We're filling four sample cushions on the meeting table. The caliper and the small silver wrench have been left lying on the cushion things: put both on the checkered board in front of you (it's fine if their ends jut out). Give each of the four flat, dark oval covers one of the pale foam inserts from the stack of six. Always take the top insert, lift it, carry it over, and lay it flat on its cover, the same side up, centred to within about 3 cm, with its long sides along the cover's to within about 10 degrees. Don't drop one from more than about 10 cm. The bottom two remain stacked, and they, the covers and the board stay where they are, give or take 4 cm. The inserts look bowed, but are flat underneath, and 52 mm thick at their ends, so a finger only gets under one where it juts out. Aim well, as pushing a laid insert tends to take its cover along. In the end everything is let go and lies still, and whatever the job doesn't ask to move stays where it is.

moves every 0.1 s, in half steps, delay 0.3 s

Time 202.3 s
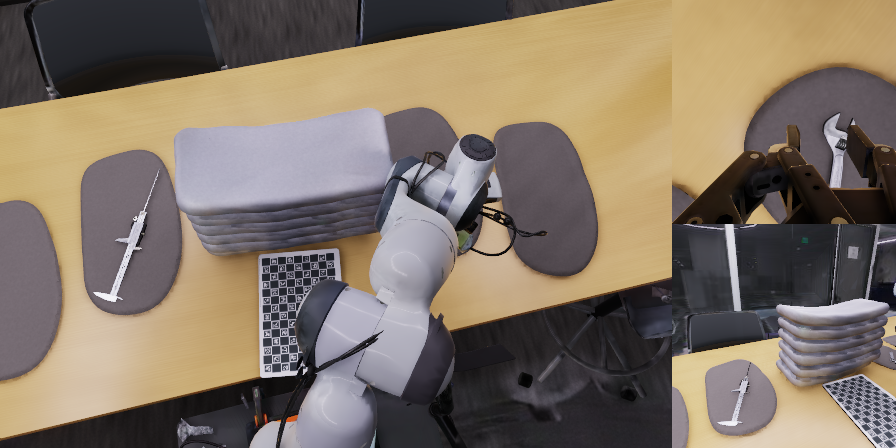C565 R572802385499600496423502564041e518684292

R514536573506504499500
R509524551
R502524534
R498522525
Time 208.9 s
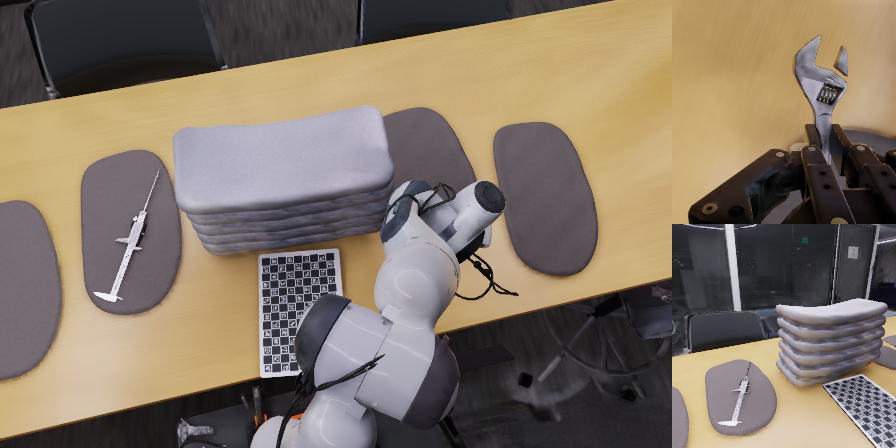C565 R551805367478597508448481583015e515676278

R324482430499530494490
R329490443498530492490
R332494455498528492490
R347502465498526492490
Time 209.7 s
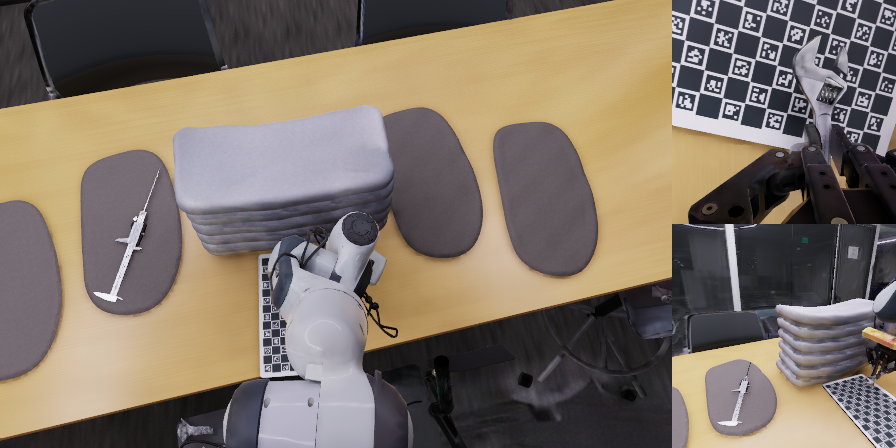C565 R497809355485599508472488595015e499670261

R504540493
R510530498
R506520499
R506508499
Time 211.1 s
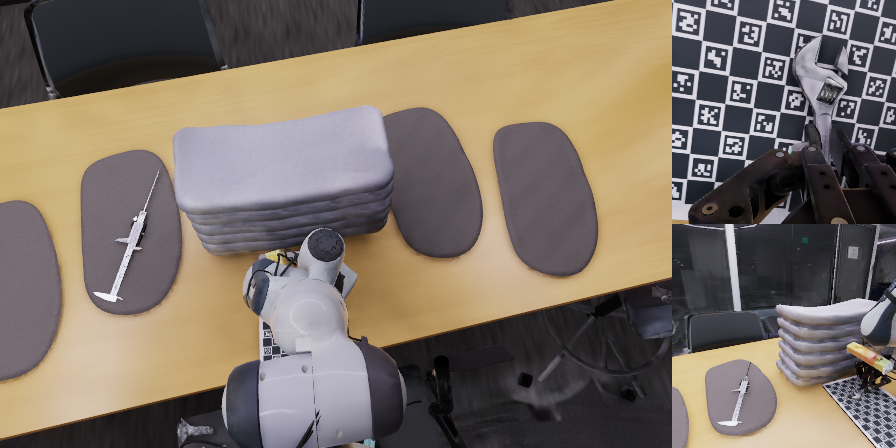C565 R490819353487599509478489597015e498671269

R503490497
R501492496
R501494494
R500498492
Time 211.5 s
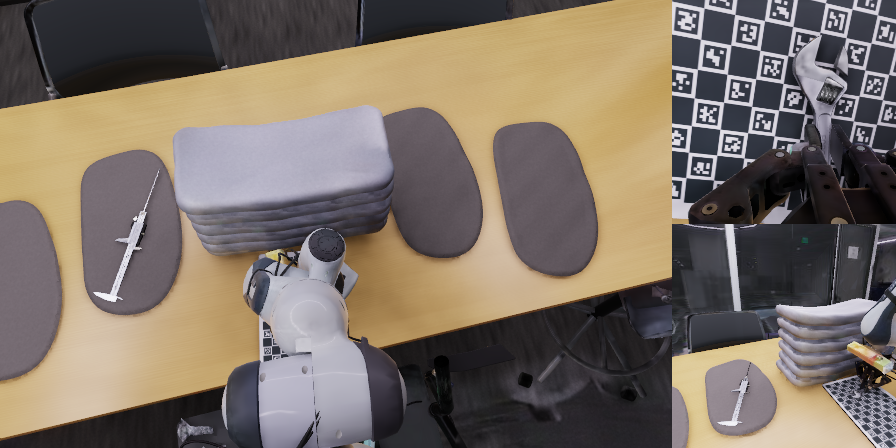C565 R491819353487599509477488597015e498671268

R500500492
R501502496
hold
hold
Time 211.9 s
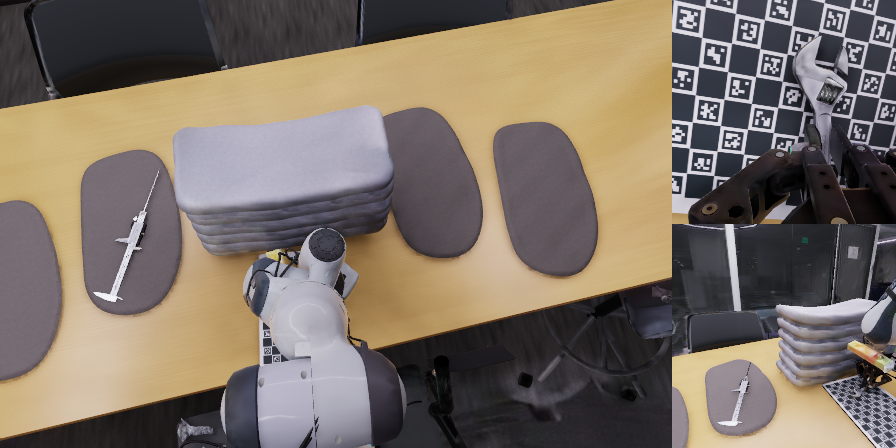C565 R491818353487599509477488597015e498671267

hold
hold
R500500502500500500517
R499500502500500500517
R499500502500500500517
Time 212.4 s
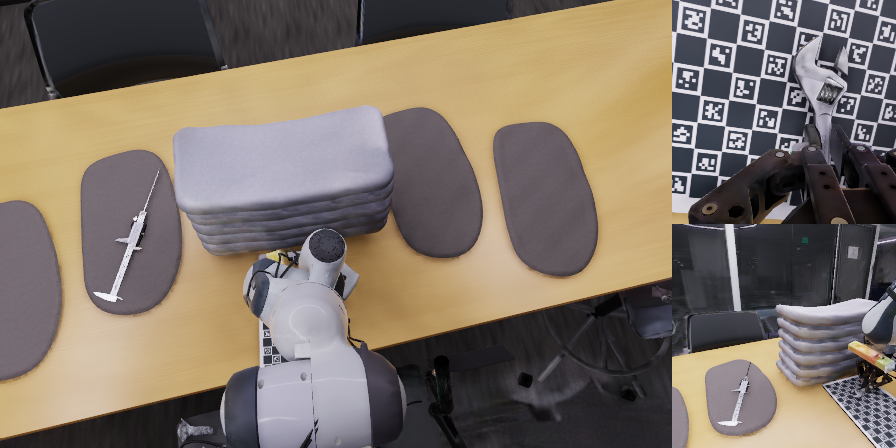C565 R491818352487599509477488597015e498671267

R500502500500500500509
R500504498
R500506498
R500506498
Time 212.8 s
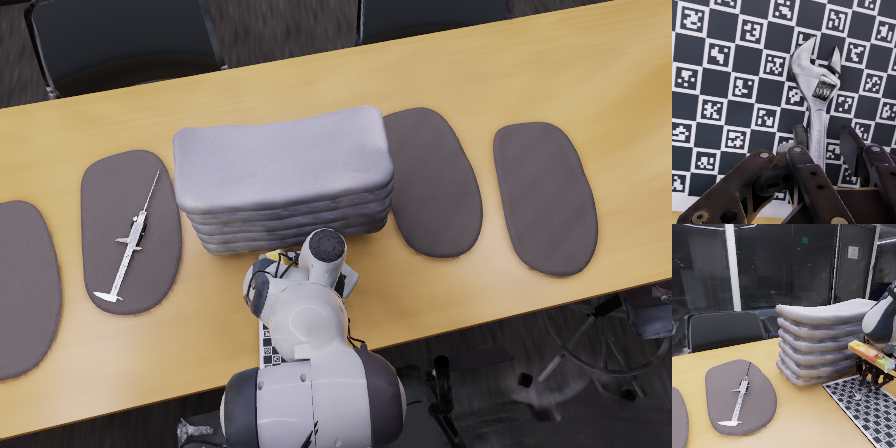C565 R491818353487599510477488597031e498671266

R500506498
R500506498
R500506498
R500504498
R500478498
R498448500
R499420502
R501398506
R505414503
R508440500
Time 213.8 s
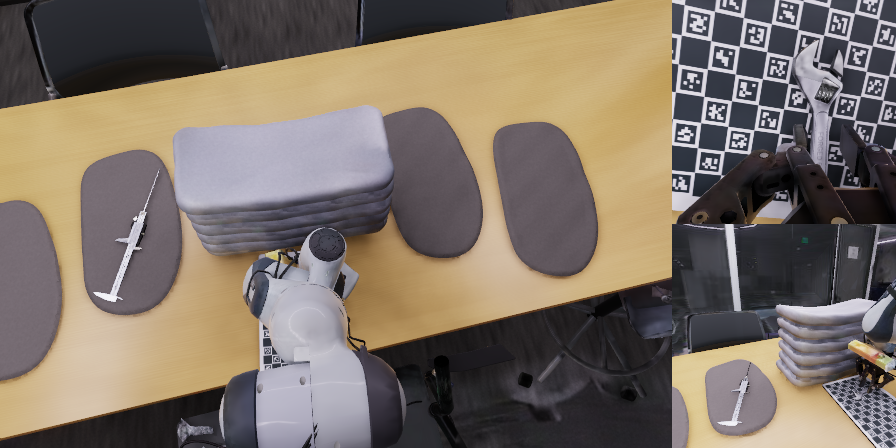C565 R490815352486599508476489597031e497670263

R510468498
R512488497
R511496495
R511496495
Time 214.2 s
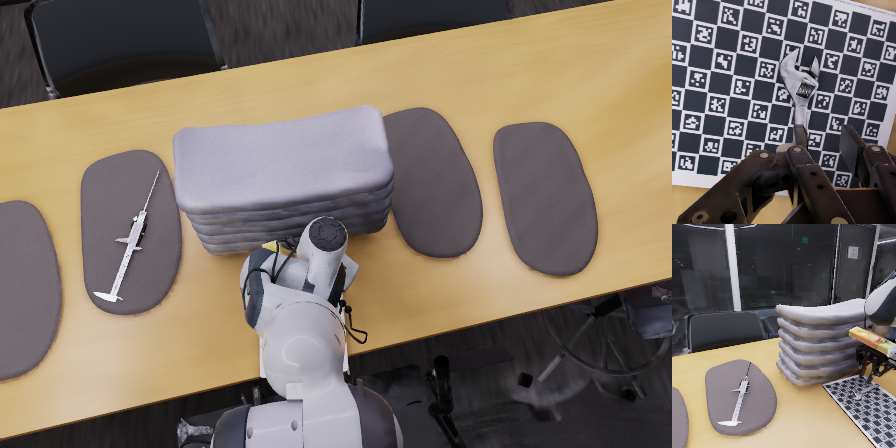C565 R489805353485598509476487596031e496669255

R508496498
R506496499
R504496499
R502498500
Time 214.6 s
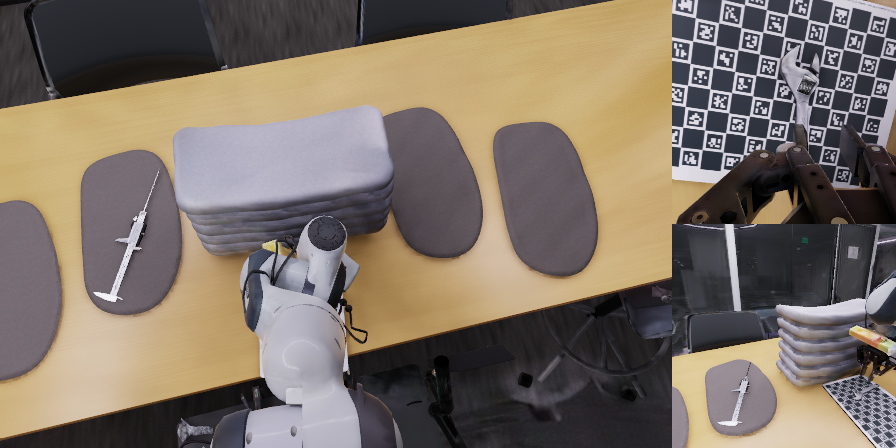C565 R490805353487599509477488597031e496669254

hold
hold
hold
hold
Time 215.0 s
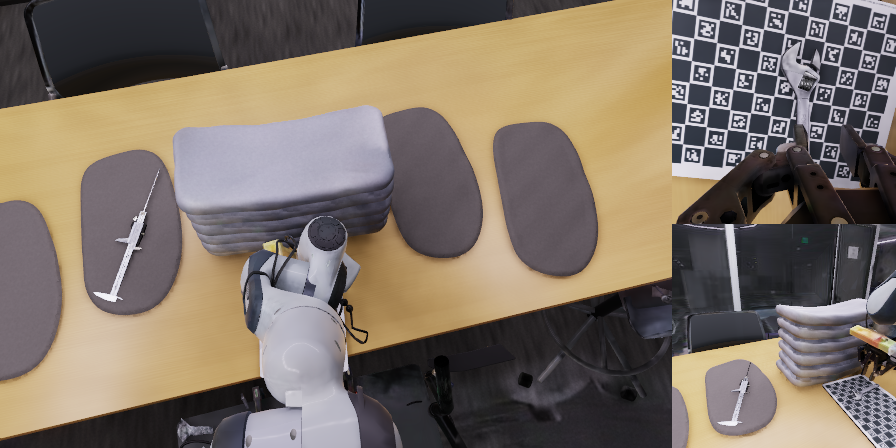C565 R491804352487599509477488597031e496669253

R489500497500496500510
R478500495498492500510
R447502486498480499507
R417502481498468499500
R375500471497452497500
R349500463497440495500
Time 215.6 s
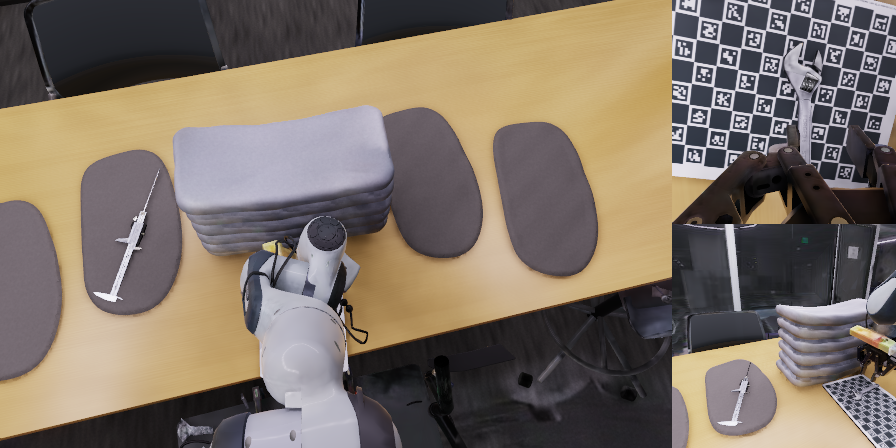C565 R490805352487599508475489596041e495669253

R330500461497432495500
R320498464497428495500
R316498471499430494500
R312502480501430496500
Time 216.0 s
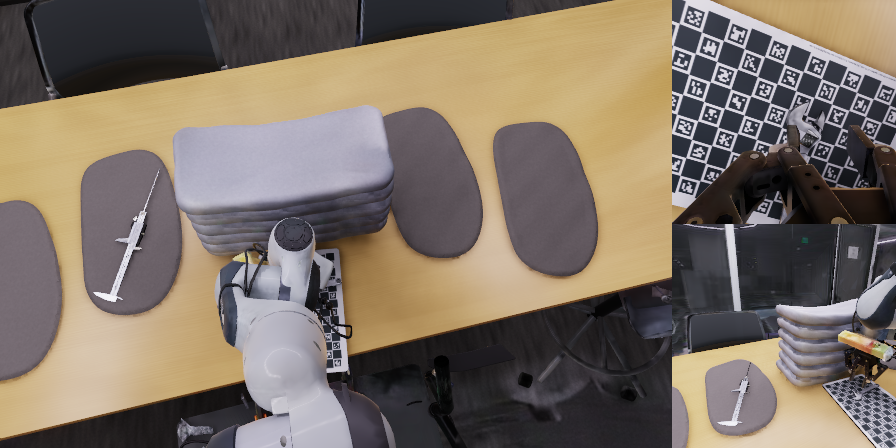C565 R471805346489599503452493587041e493669252

R306508490503434495500
R302512497505438495500
R298516508505442495500
R294518516507446496500
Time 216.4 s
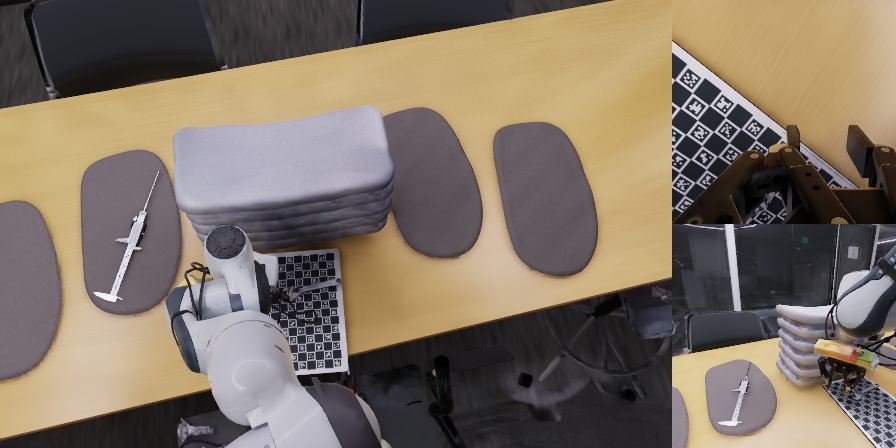C565 R446804340495600502425495565041e490670253

R297522536504454499500
R300528549502460501500
R312538573494468501500
R321546591490472500500
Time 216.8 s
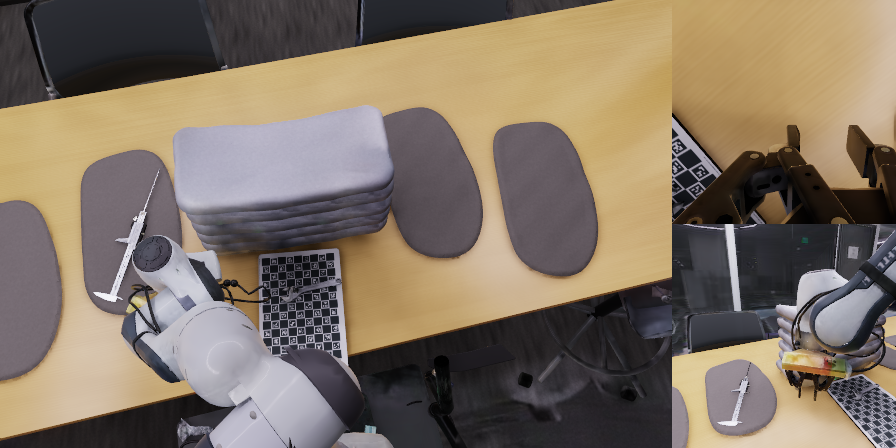C565 R421803341500600508409497541041e486672264

R334556613484480502500
R344564629482486500500
R363566622482490500500
R377566613482490500500
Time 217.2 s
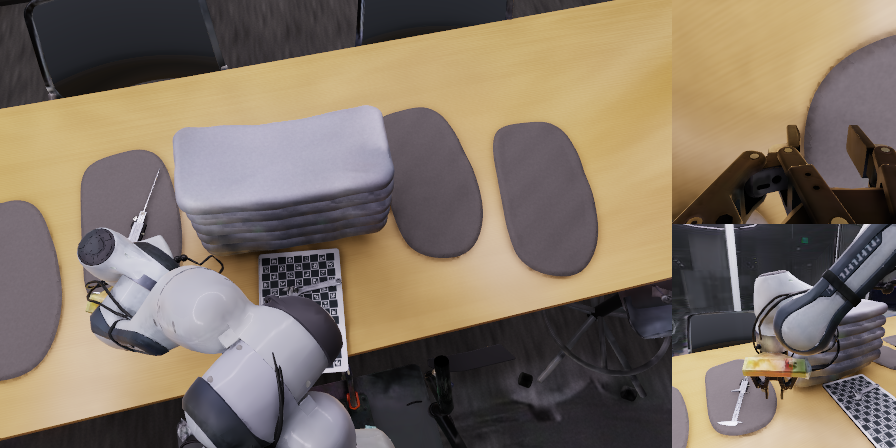C565 R399804351500600510403498525041e481679283

R401560582486490501500
R422550558488490501500
R445540534492492500500
R459530516494494501500
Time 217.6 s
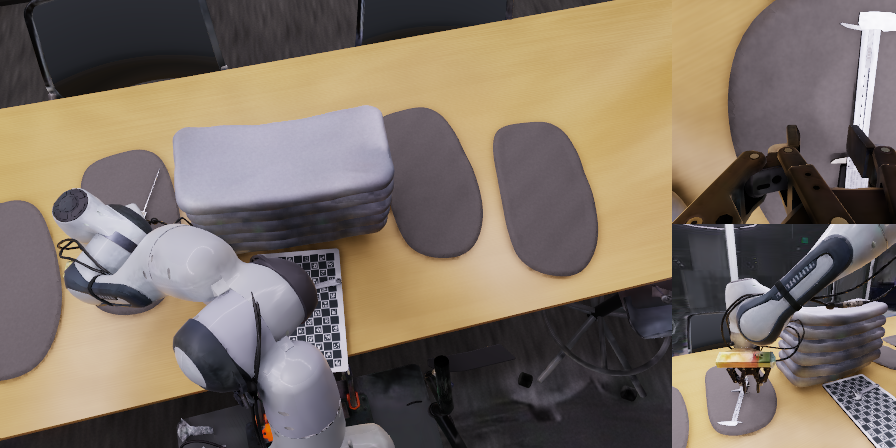C565 R385809367501600503403500523041e473692299

R471524507496494501500
R478522501496494501500
R481522498496494501500
R481524498496494501500
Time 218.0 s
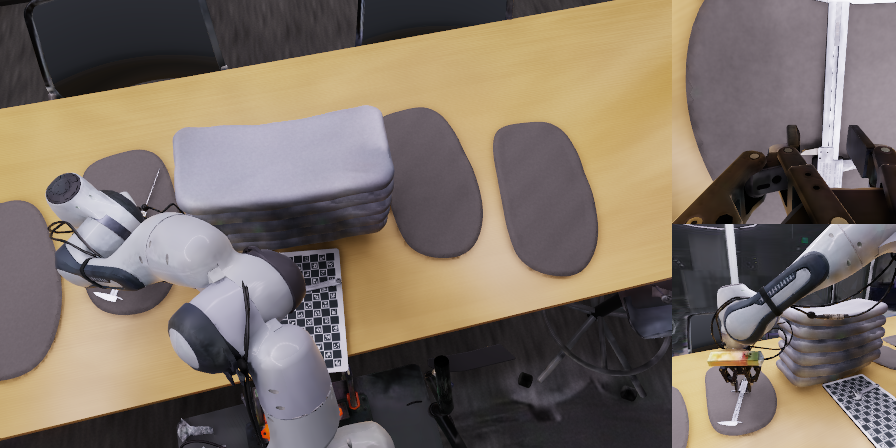C565 R380811371500600501403500522041e469699305

R483524498
R487518497
R491510498
R496500499
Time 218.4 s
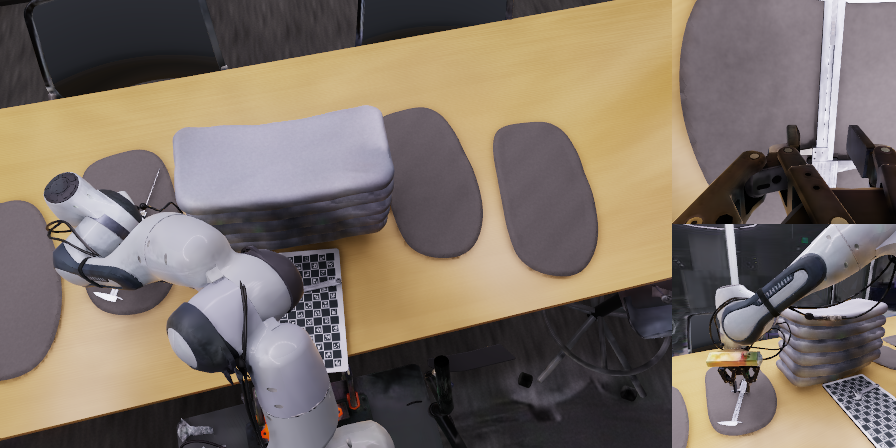C565 R379813371501600501402501520041e468700306

R500494500
R502492500
R503494497
R505496497
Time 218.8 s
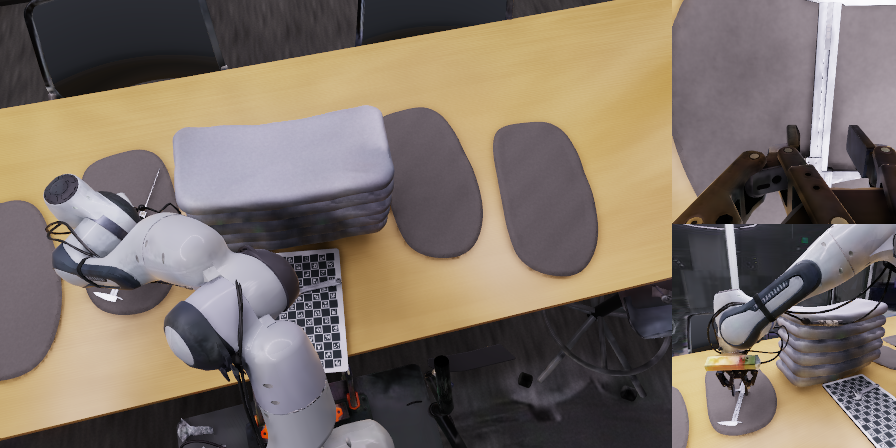C565 R377815371500600500402500519041e467702306

R505498497
R505498497
R505498497
R505498497
R505498497
R505498497
R505498497
R503498497
R503498497
R503498497
hold
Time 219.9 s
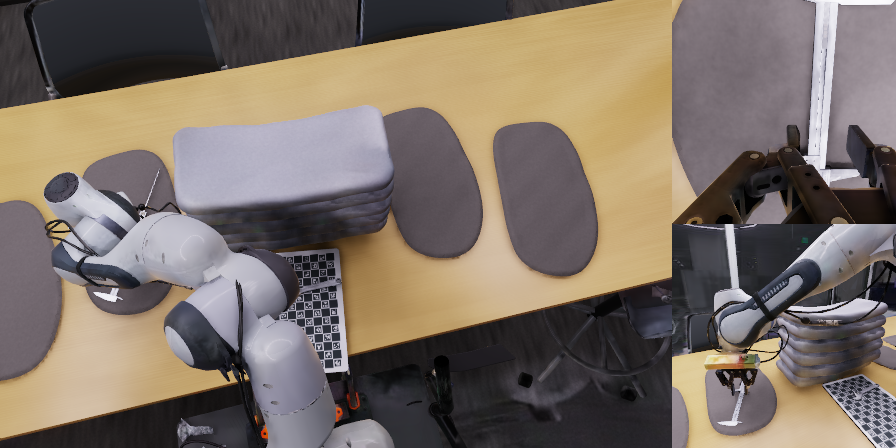C565 R377814371500600499402500520041e467702306

hold
hold
hold
hold
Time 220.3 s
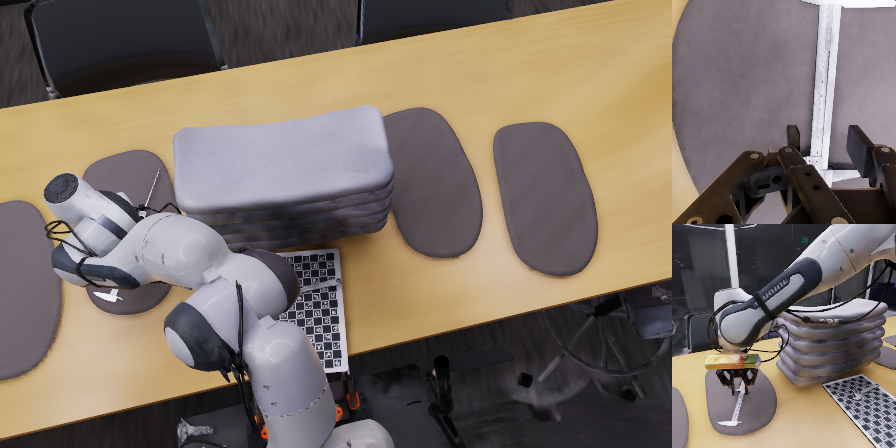C565 R378814371500600499402500519041e467701306

R497508505
R496512509
R496524516
R493534520
R489540521
R482542521
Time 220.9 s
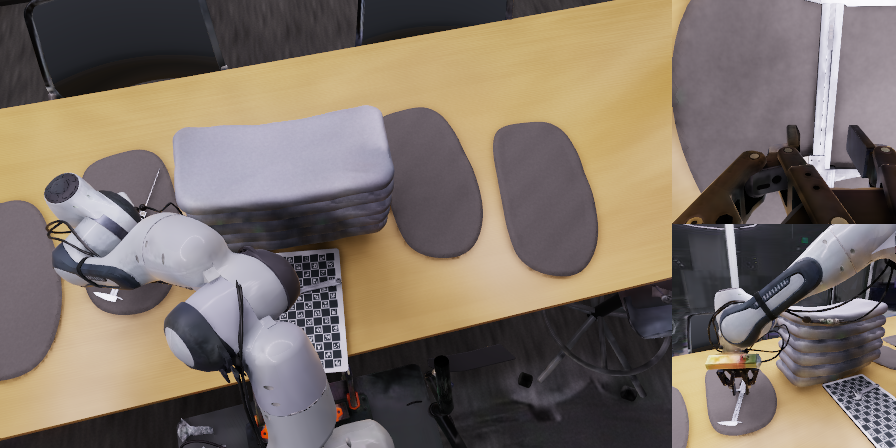C565 R379814371501600499402501520041e467702306

R478538520
R476532518
R473528517
R473526517
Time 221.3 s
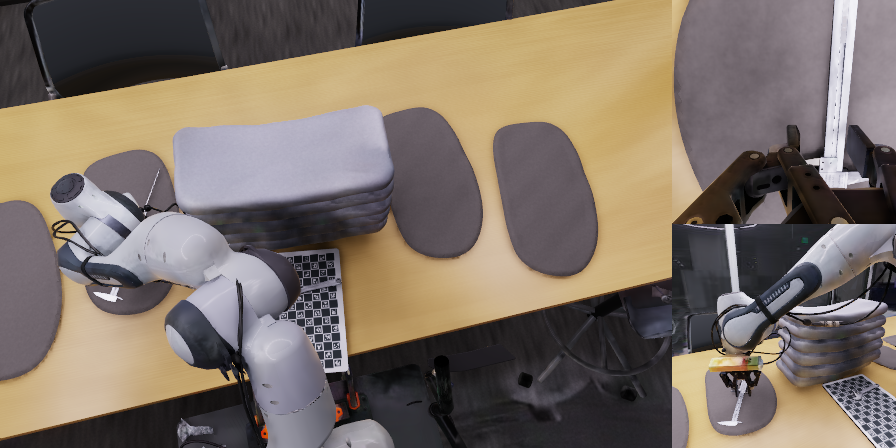C565 R380818372502600498402502521041e467703307

R473524517
R476524518
R476522518504496501460
R476522518504496501460
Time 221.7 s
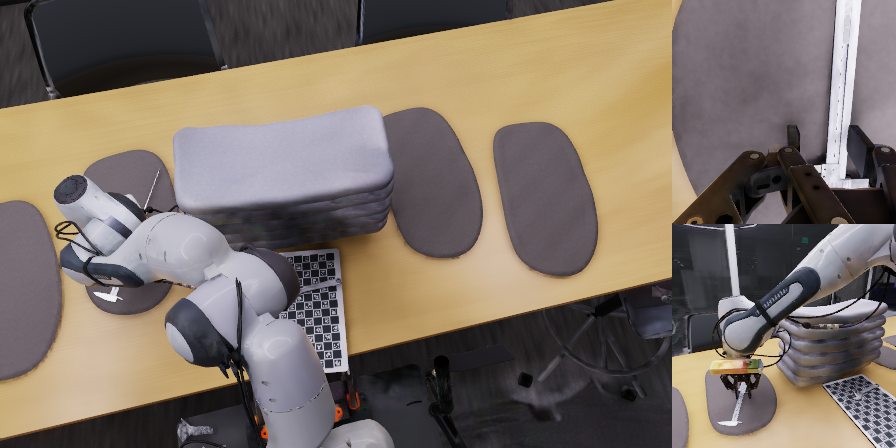C565 R380819372501600498402502521041e467704308

R478522518502498501461
R483524516502498501471
R487526515502498500481
R489524513502498500491
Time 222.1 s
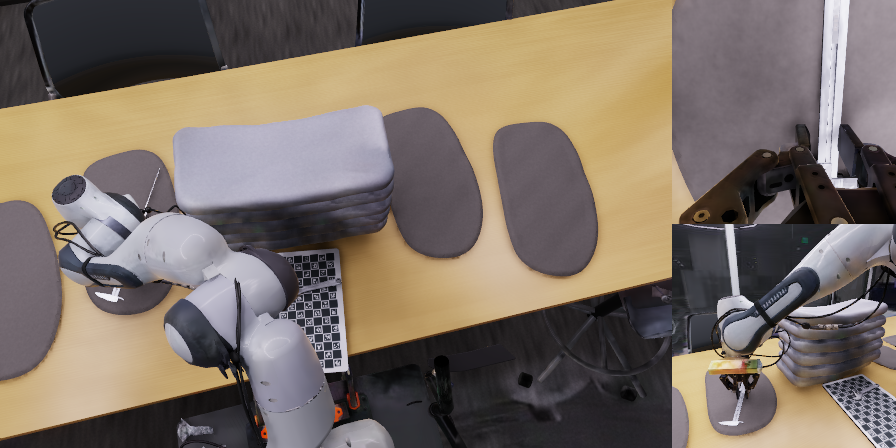C565 R379819372501600499402501521019e466704308

R488524509
R489524507
R491524506
R491524506
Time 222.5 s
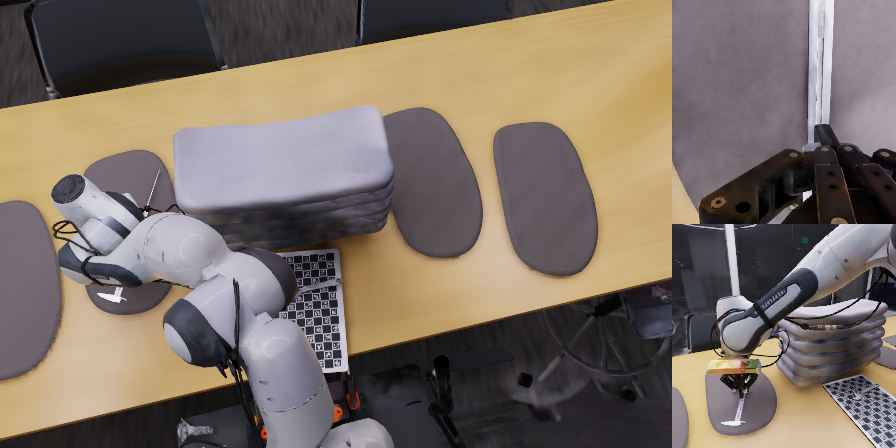C565 R378819373500600499402501521000e466705308

R491524506
R491524506
R491524506
R491524506
R491524506
R491524506
R491524506
R491524506
R491524506
R491524506
R493524504
R493512504
R493500504
R493494504500498500534
R493488504500498500534
R493490504500498500531
R493490504500498500522
R494492501500498500513
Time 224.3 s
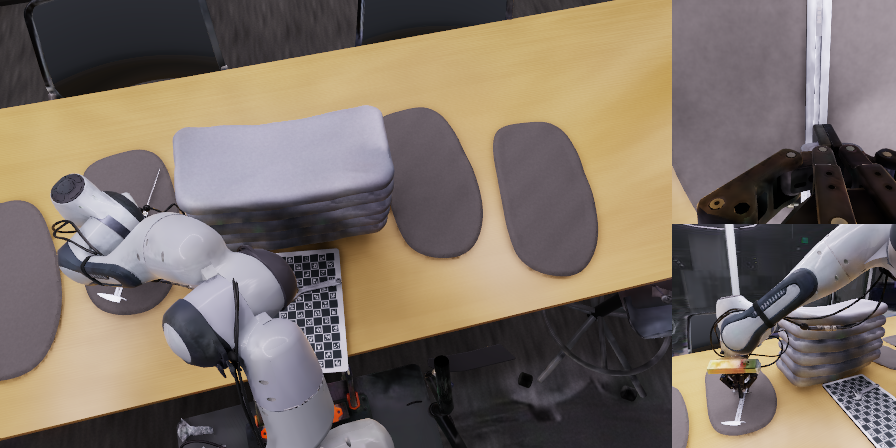C565 R378819374500600500402500521012e466705308

R494492501
R494492501
R494492501
R494492499
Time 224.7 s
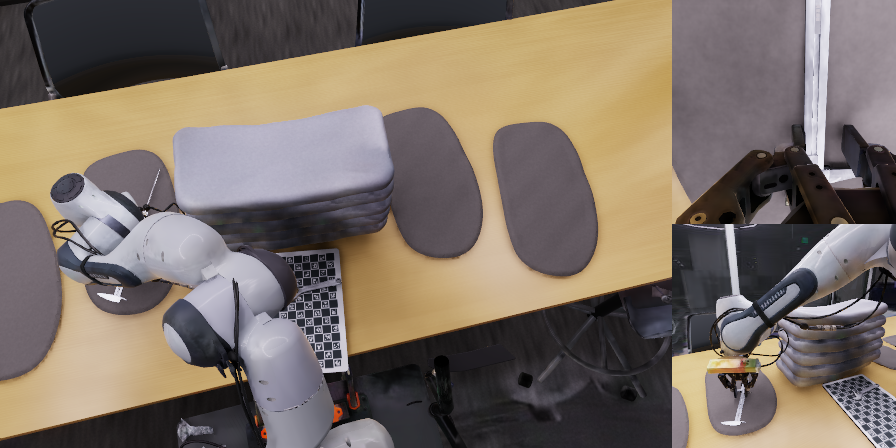C565 R378819374500600500402500520034e465705308

R496494499
R497498497
hold
hold
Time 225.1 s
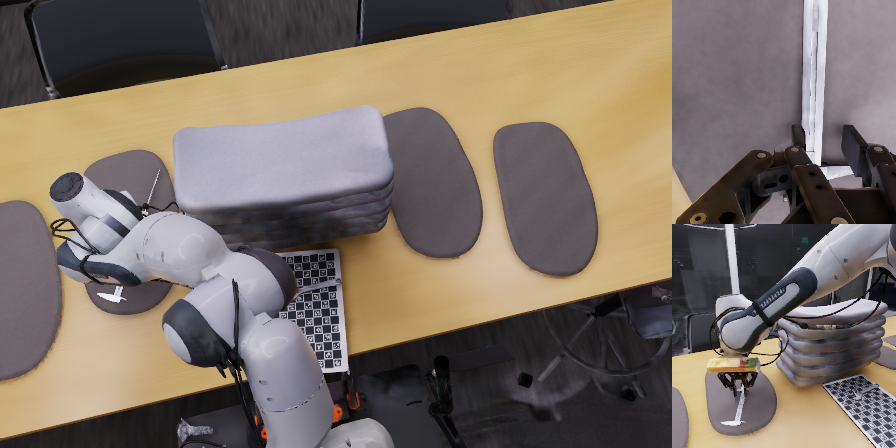C565 R377818375500600500402500520034e465705308

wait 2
R501502498
R503504495500498500500
R506506490500496500500
R509508485500494500500
R509512485500494500500
R509514485
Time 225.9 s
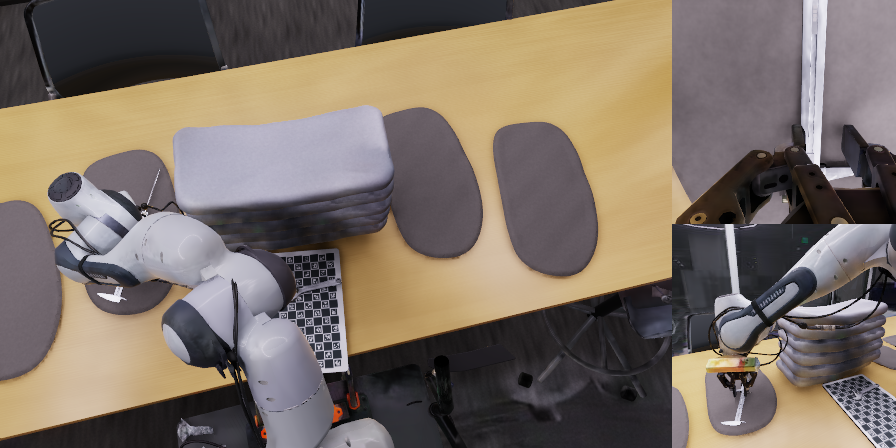C565 R377818374500600500402500519034e465705308

R507514488
R506514492
R505516495
R503516497
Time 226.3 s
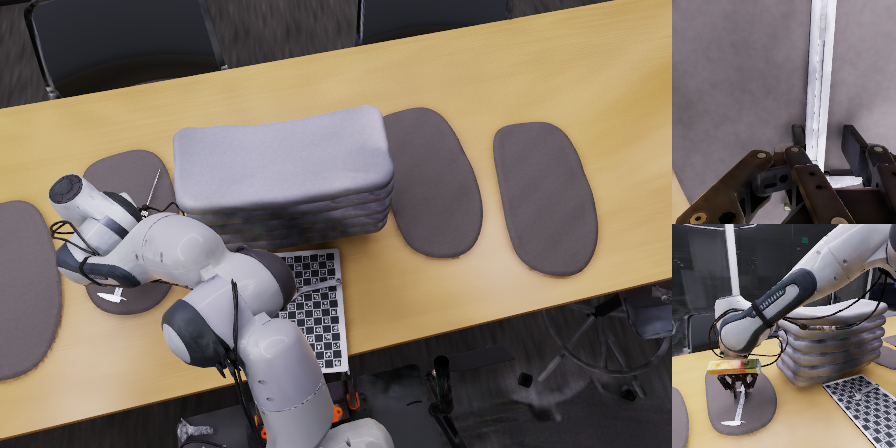C565 R378820373501600499401502517034e465705308

R502516500
R502514501
R502510501
R502510501
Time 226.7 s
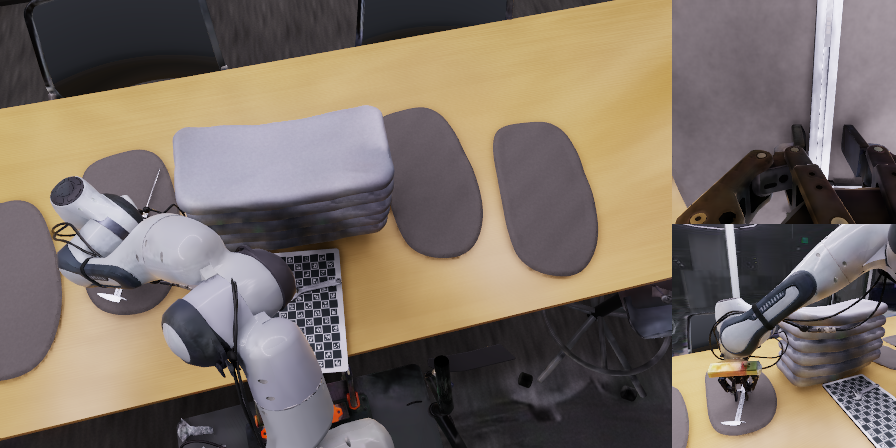C565 R378821372502600498401502517034e465705308

R502510501
R502510501
R502510501
R502510501
R502508500
R502506500
R502506500
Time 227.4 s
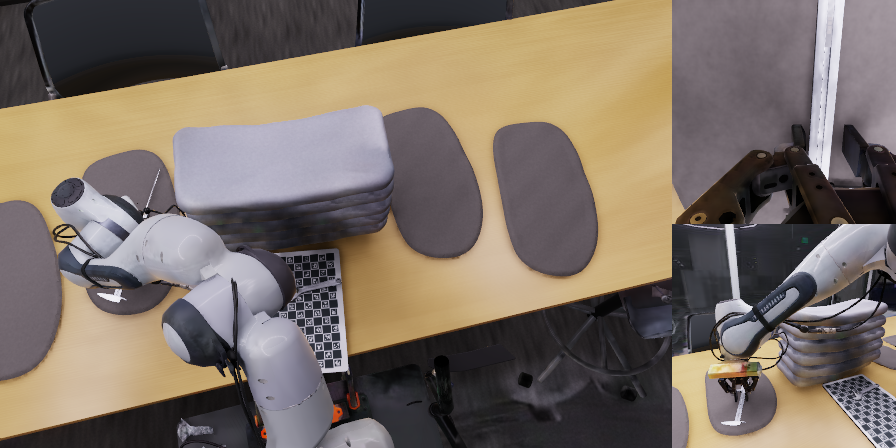C565 R378822372501600499401502516034e465706308

R502504500502500501466
R502502500502500501466
R504504499502500501469
R505508497500500502478
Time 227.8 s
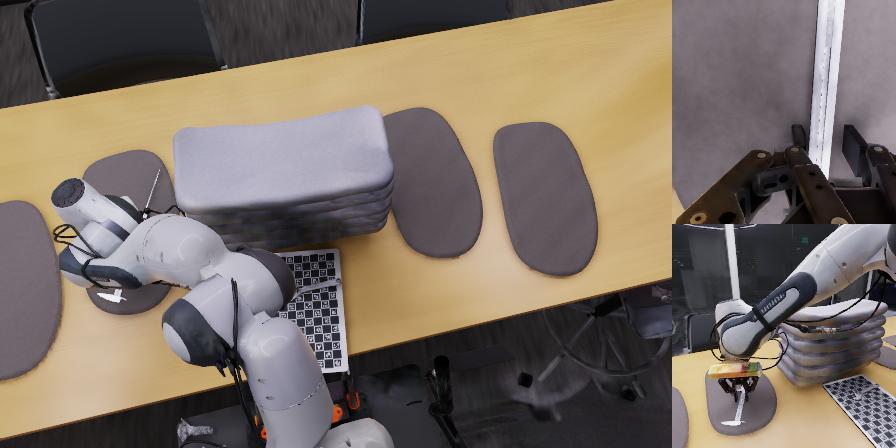C565 R378822372501600499401501516031e465706308

R505508497500500502483
R505508497500500500483
R505508497500500500483
R505508497
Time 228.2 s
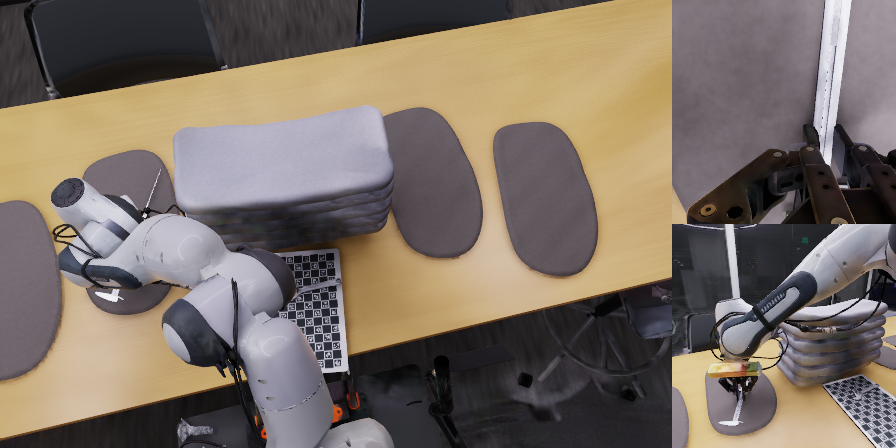C565 R378821372501600499401501516017e465705308

R505508497
R505508497
R505508497
R505508497
R505498497
R505490497
R509464496
R511438493502498500490
R529416476511490493490
R552398459518480487490
R584392430528468479490
R611392409538460472490
R629396398542452469490
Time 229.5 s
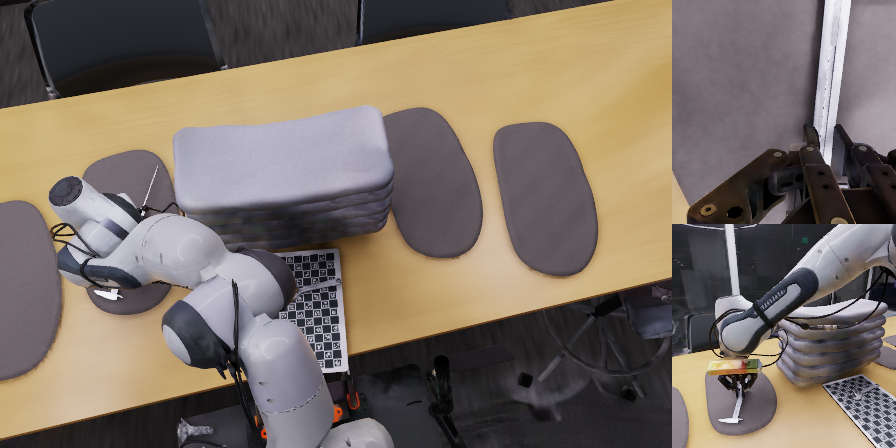C565 R378816372501600502401501512017e467701304

R642402391542448469490
R651412395536446471490
R657418402530444472490
R661428411520442474490
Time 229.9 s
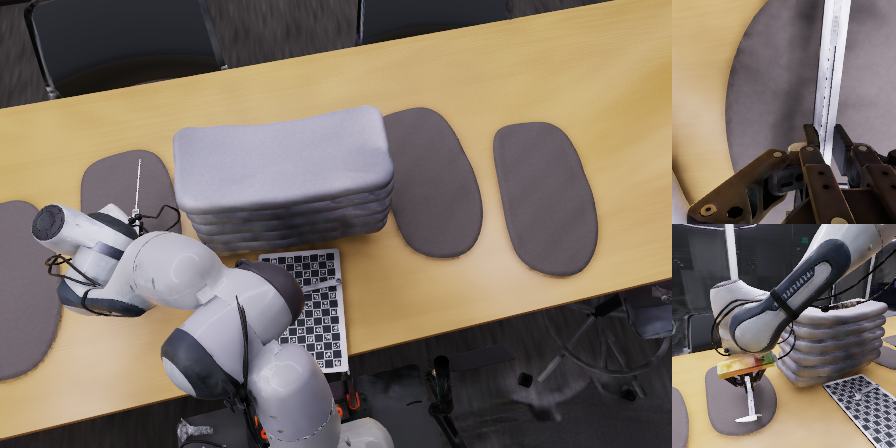C565 R390805361512597521401514491017e472687291

R663436419512438474490
R668446430502438475490
R669454434494438477490
R669466442487440482490
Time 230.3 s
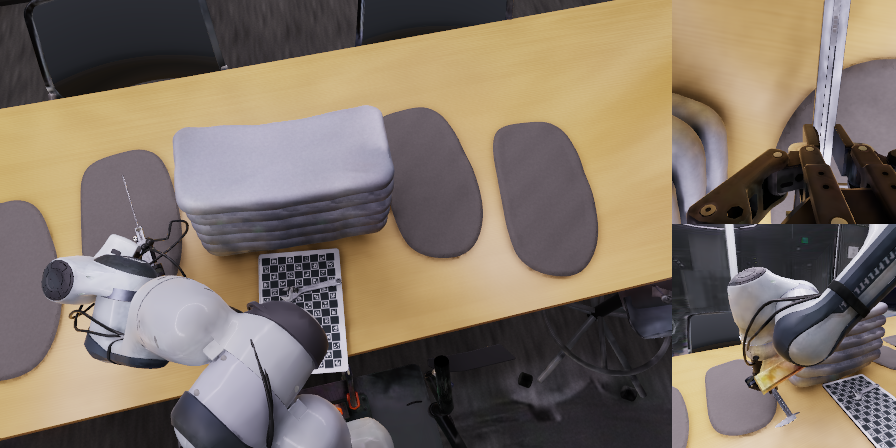C565 R408798348516593534411529464017e481674270

R668474446485442487490
R668486455480446495490
R667496457479450499490
R664510464475456508490
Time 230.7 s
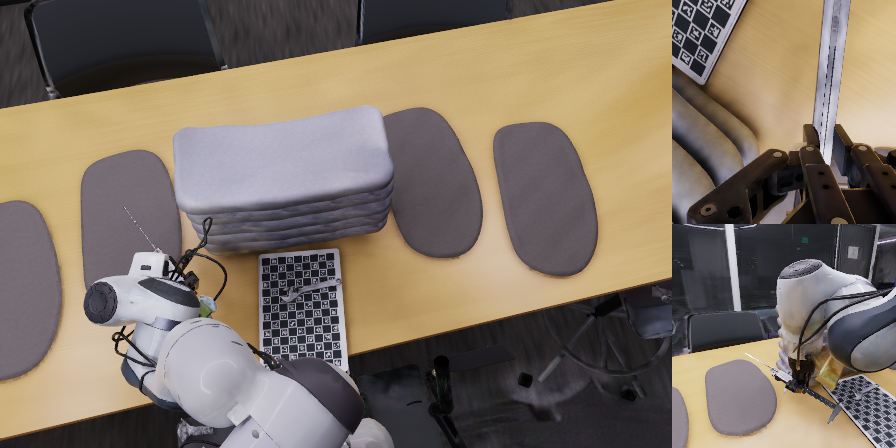C565 R432796340517593531431534436017e492670253

R663520468474460513490
R660530473471462515490
R655534476469462518490
R639538480472466519490
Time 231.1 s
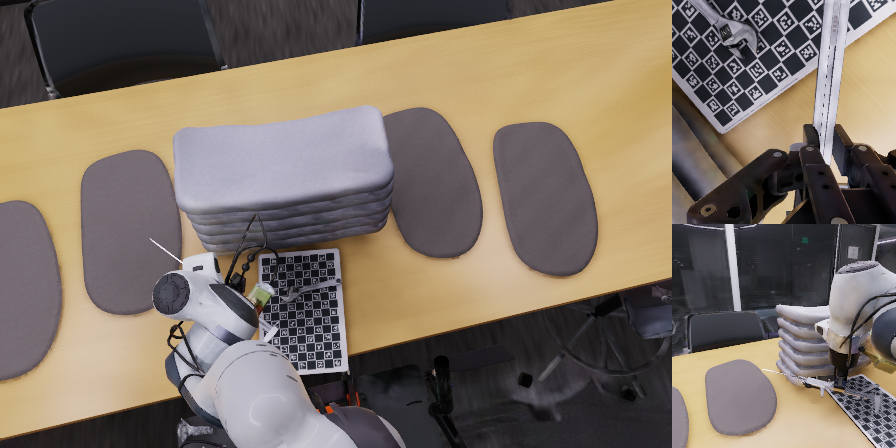C565 R458800336513597520448524418017e502669242

R626540485474470519490
R586546491482478513490
R553556497488486509490
R521554503495492505490
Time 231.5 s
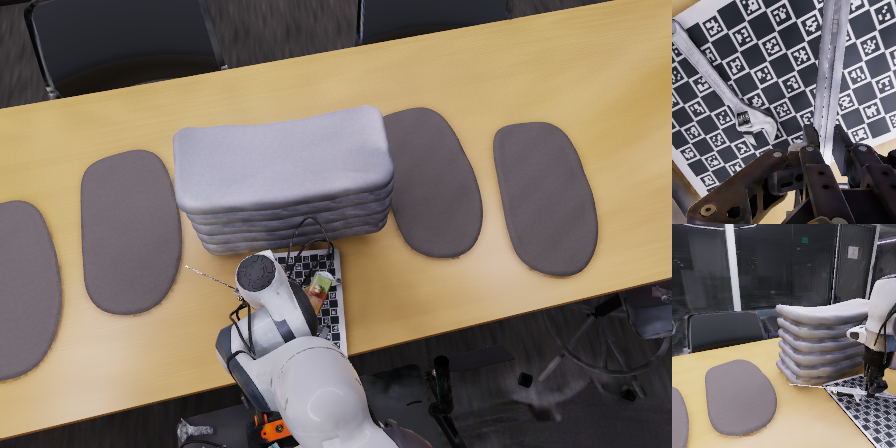C565 R482807332504600505462506408017e509670242

R504550507
R498538509
R494526510
R495514512
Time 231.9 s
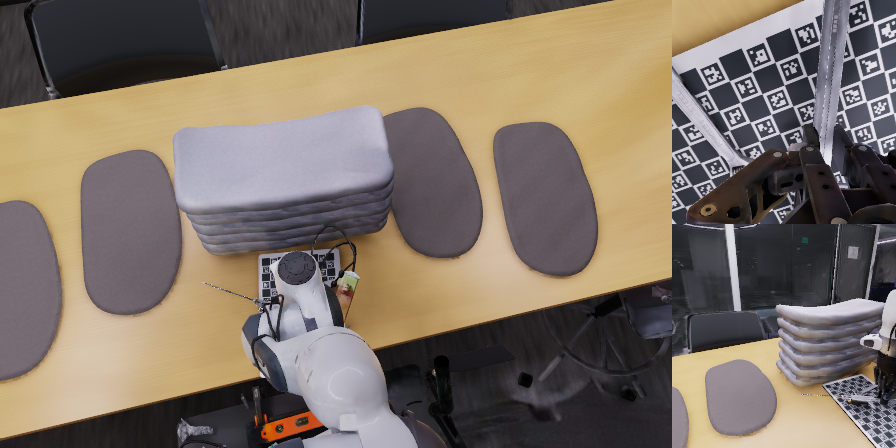C565 R490815331501600499468500405017e510670248

R493506512
R493498512
R493494514
R493492514
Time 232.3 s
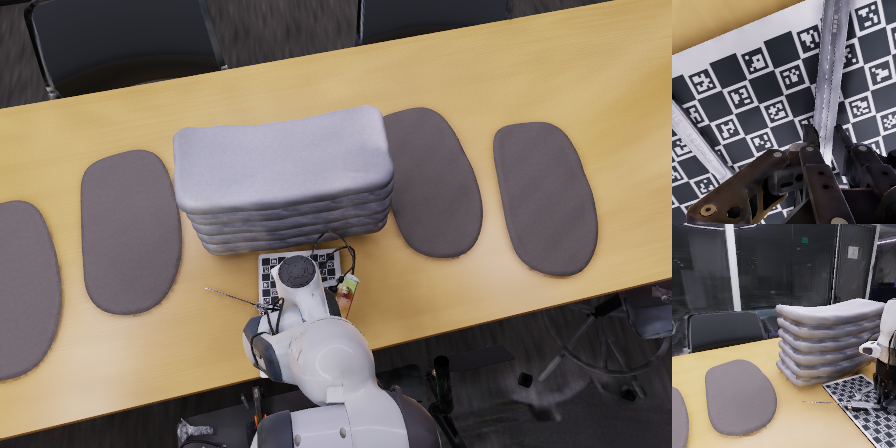C565 R490820330502600499469499405017e507669254

R495492514
R495492514
R495492512
R496494509
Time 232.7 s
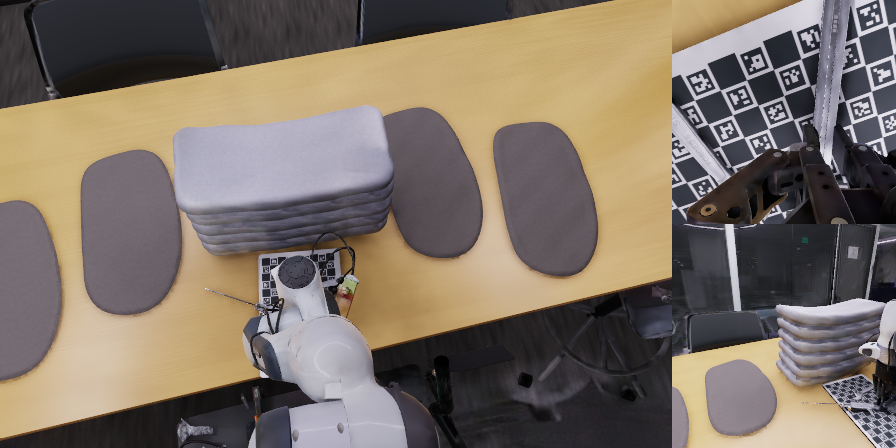C565 R489820330501600499469499405017e507669255

R497494505
R499496502
hold
hold
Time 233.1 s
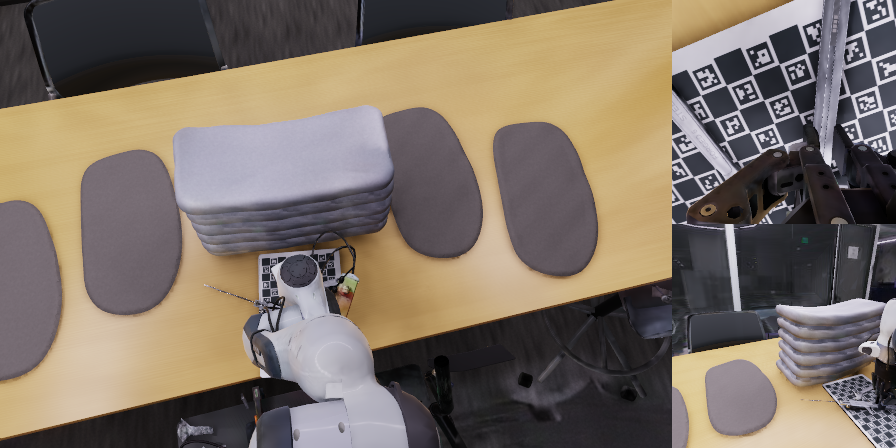C565 R489819332500600500468500405017e507669255

hold
R500498498500500500515
R500498498500500500515
R500498498500500500515
R500500498500500500507
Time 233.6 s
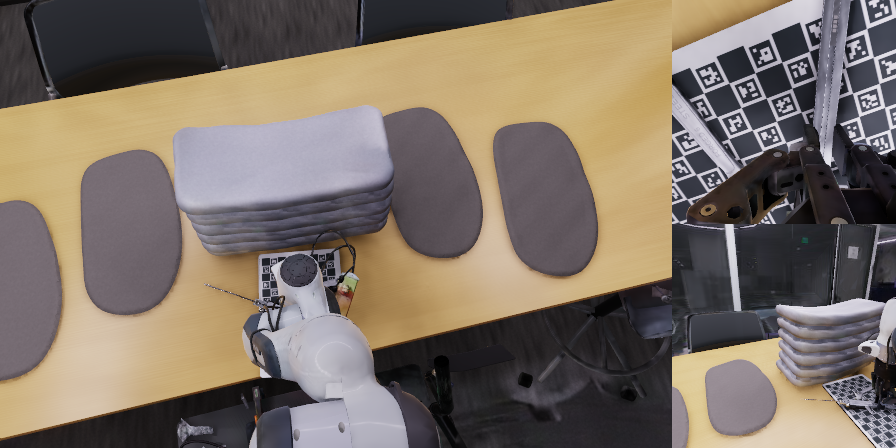C565 R489819332500600500468500405017e507669255

R501502496
R501502494
R501504494
R501504494
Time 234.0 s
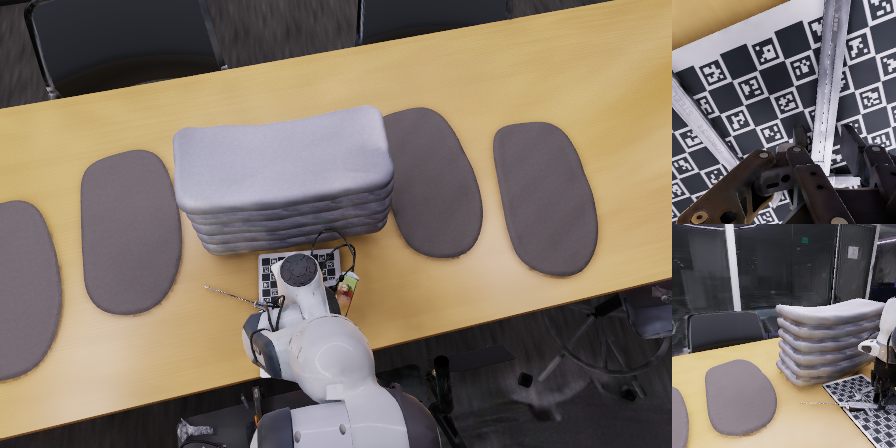C565 R489819332500600501468501405032e507669254

R501504494
R501502494
R501502496
R501474498
R502446500
R500418502
R501398506
R503416505
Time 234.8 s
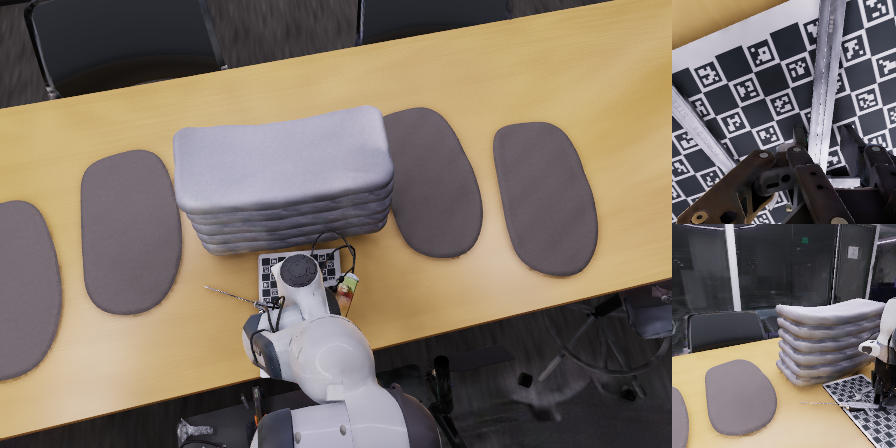C565 R489818331500600499468499405032e509670251

R509444504
R511472502503504495500
R513490501501504494500
R513498501501504494500
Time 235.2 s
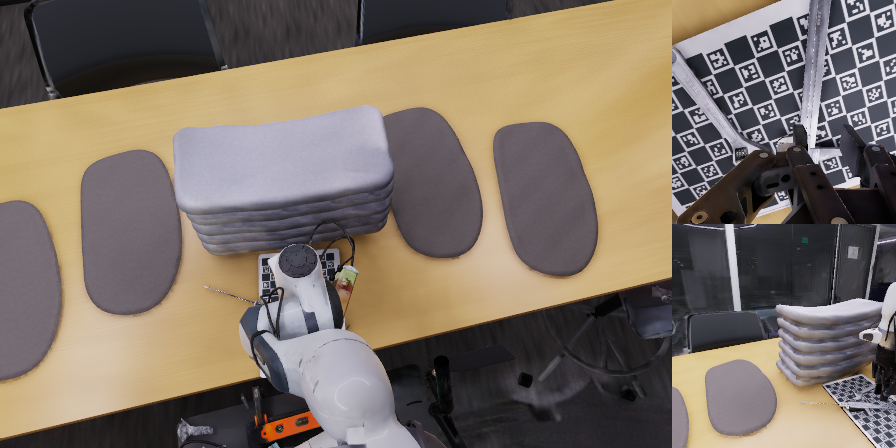C565 R487806332497600500470499405032e513670242

R513498501501504494500
R511498502501502494500
R506500501
R502500501
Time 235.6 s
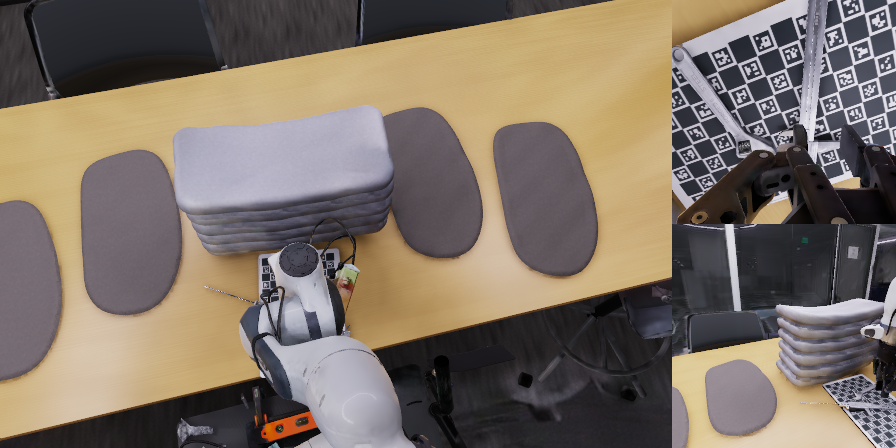C565 R488805332498600500469500405032e514671239

hold
hold
hold
R501490506502504500468
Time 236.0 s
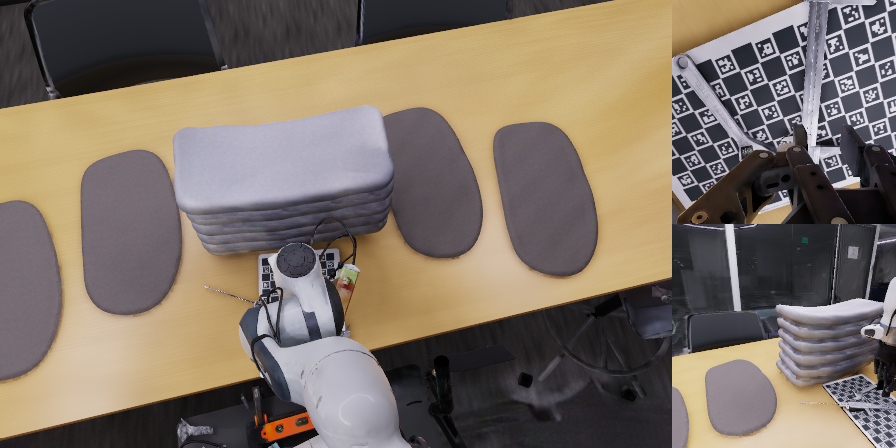C565 R489805332500600500468500405032e514671239

R500482510504506501468
R502454524515516501471
R503428536520522499481
R505392554533534500491
